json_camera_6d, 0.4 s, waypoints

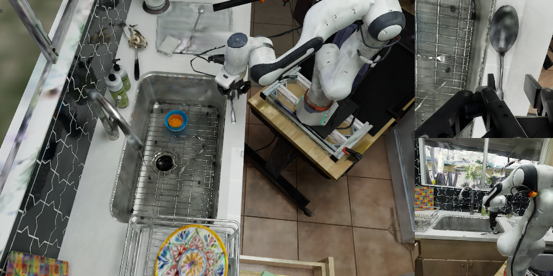R 112 -180 1428, 3 44 90, 100 -6 -1, 39. Camera 1492, 0 -46 -89
{"arm": {"position": [0.112, -0.180, 1.428], "rotation": [-0.050, -0.894, 0.444, 0.998, -0.058, -0.005], "gripper": 0.039}}

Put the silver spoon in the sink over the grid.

{"arm": {"position": [0.109, -0.152, 1.472], "rotation": [-0.046, -0.887, 0.459, 0.999, -0.037, 0.028], "gripper": 0.039}}
